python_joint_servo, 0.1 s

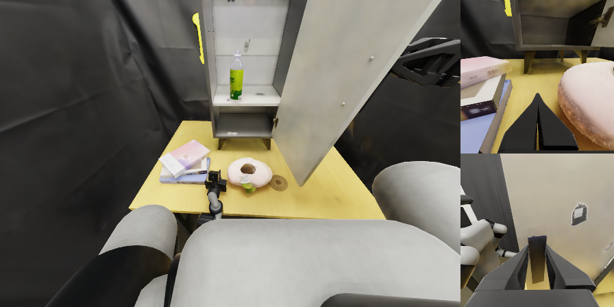R joints 0 58 62 -120 75 51 -92, 379 -265 545, 10 99 -1, 99 -10 0, 29. L joints 39 15 -8 -119 -4 -13 -2, 473 118 58, 99 -17 0, -17 -99 0, 0. Torso joints 621. Base. Camera 63 61 597, 71 1 -70, 0 -100 -1
right.servo_j([-0.003, 1.013, 1.076, -2.097, 1.306, 0.896, -1.602])
right.gripper.move(0.029)
left.servo_j([0.689, 0.259, -0.147, -2.077, -0.064, -0.224, -0.041])
left.gripper.move(0.000)
torso.move(0.621)
base.move(0.000, 0.000, 0.000)

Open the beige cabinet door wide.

right.servo_j([0.004, 1.024, 1.075, -2.070, 1.305, 0.881, -1.615])
right.gripper.move(0.022)
